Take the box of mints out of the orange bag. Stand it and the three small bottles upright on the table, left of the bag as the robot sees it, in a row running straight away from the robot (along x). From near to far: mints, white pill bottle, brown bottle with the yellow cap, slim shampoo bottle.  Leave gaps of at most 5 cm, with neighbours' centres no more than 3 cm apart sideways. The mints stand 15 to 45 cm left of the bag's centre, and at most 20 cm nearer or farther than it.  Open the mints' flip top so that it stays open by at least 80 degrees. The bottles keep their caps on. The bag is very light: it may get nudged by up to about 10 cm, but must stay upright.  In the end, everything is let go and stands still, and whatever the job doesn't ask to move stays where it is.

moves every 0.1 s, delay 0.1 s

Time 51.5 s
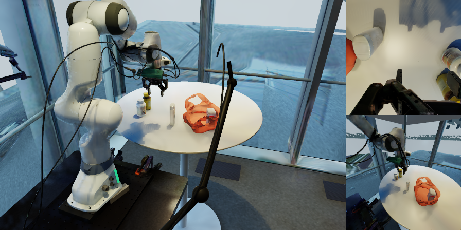C527 R478649604502600508404500527071e435528503

R527502483503497500500
R526501484503497500500
R522501487503497500500
R516502490502498500500
R512501491501498500500
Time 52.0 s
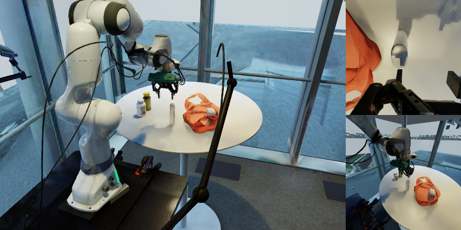C527 R490650596503599513403500523071e437527500

R511500493
R509501494501499500500
R507501495
R504500496502499500500
R504500496
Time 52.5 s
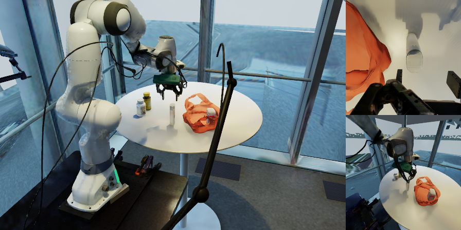C527 R495651594503599514402500521071e438527499

R505500495
R506500496
R505500497501499500500
R503500498
hold
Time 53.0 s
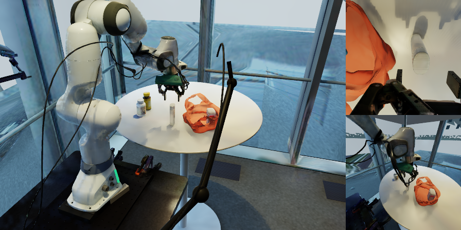C527 R498651592504599515402500520071e438527498

hold
hold
hold
R499511497500500500492
R499520495500500500493
R501522496500500500495
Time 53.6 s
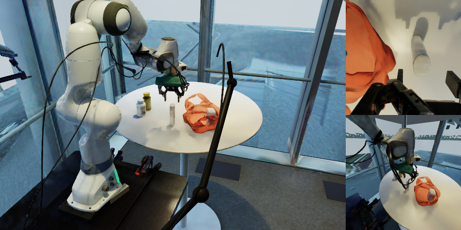C527 R497654591503599515402500520062e439527499

R502517499
R501512501
R500511501
R500511501
R501507501
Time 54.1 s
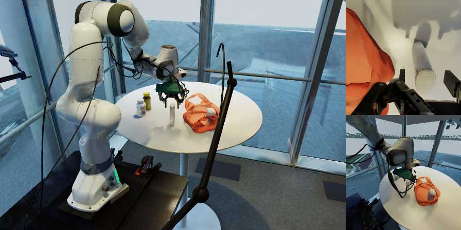C527 R497661591503599515402500520063e441529502

R501506501
R501507501
R500509501
R500508501
R500505501
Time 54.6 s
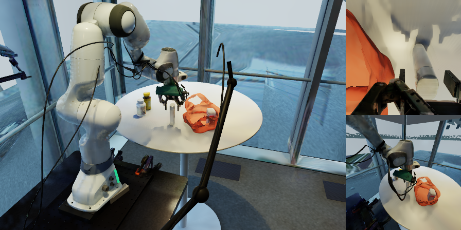C527 R497664591503599515402500520063e442530504

hold
hold
hold
R501501500500500500460
R501501500500500500460
R501500501500500500460
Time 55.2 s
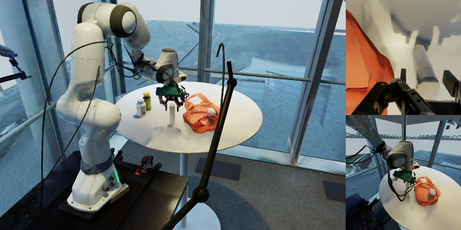C527 R497665591503599515402500520050e442530505

R500500501500500500460
R500500500500500500460
R500500499500500500469
R500500499500500500471
R500500499500500500471
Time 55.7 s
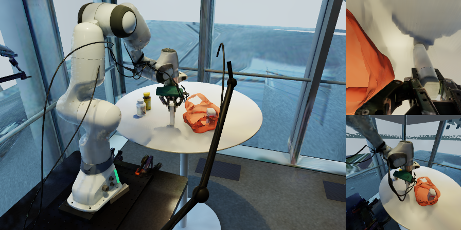C527 R498665591503599515402500520029e441530503

R500500499500500500471
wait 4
R499490500
R499479500
R500459501
R501447500
R501442500
R500444500
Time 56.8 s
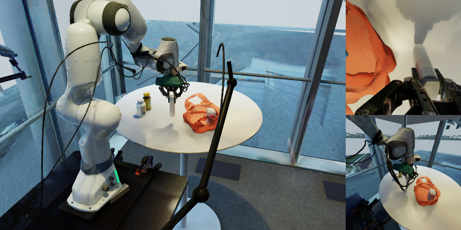C527 R497645591503599516402500520029e438526496

R500468501
R500490501
R501504501
R502500503
R500496501
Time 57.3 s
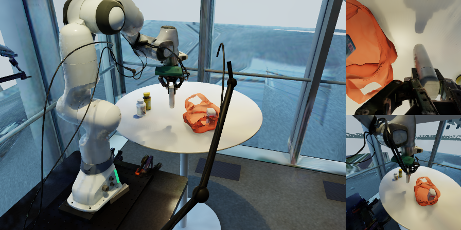C527 R497638591503599515402500520029e435524491

R500498499
hold
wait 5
R496488507
R492477515500501500490
R486477525499502501490
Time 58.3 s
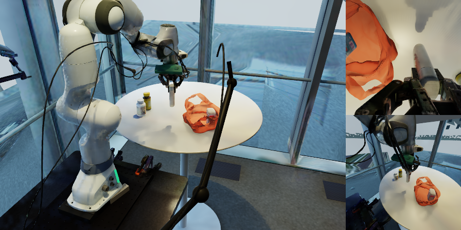C527 R496633594504599516402500520029e435525492

R484488529
R485500533499502500490
R485501534
R484500532500502500490
R484499532
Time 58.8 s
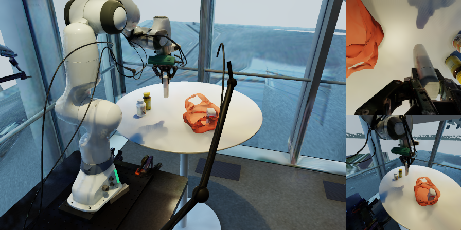C527 R487629609504599515403500524029e435527498

R485501532500502500490
R485501533499503500490
R484501533
R484500533499502500490
R484500533
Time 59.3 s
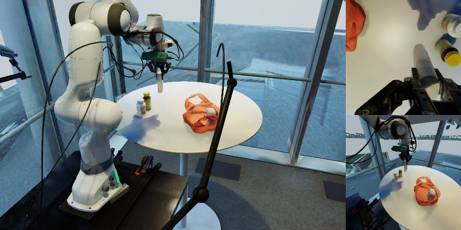C527 R479630626504599515404500527029e436531509

R485501533500502500490
R484501533
R484501533499502500490
R484502533
R484504533499502501490
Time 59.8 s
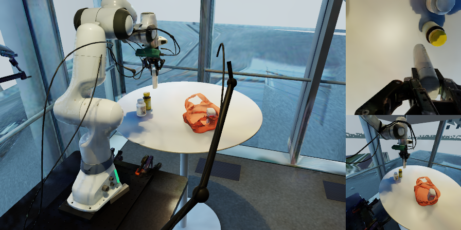C527 R470630642505599515405501530029e436538520

R486512530
R487518528500502500490
R492527519
R496533511500502500490
R501536503
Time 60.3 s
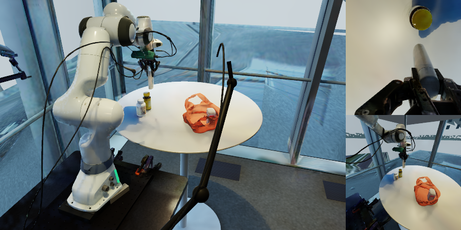C527 R465641653505599514406500533029e436546530

R501536502500502500490
R499534501
R499529502501502500490
R500523501
R501518501
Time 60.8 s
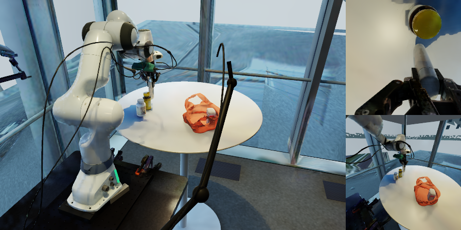C527 R465656653506599514407500536029e437551534

R500515501
R500512501
R500510501
R500508501
R500509501
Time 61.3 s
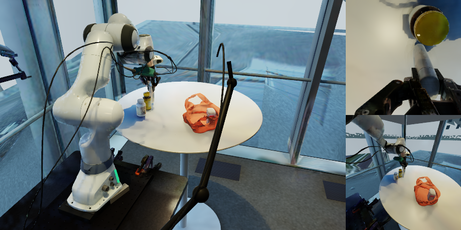C527 R465662653506599514407500536029e437553536

R500509501
R500509501
R500507501
R500504501
R500502501
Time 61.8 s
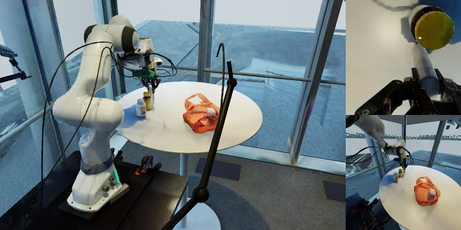C527 R465664653506599514407500536029e437554537

hold
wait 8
R499501500500501500528
R499500500500501500528
R499482500500500500528
R501462500500500500520
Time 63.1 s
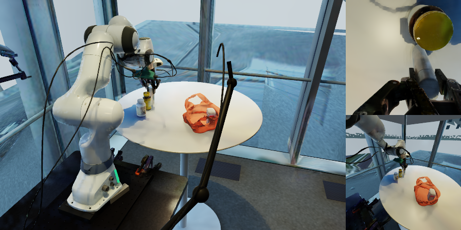C527 R465664654506599515407500537045e437553536

R503453496499509502511
R504462492499517503500
R510475490499519503500
R514476487499518503500
R519477482499519503500
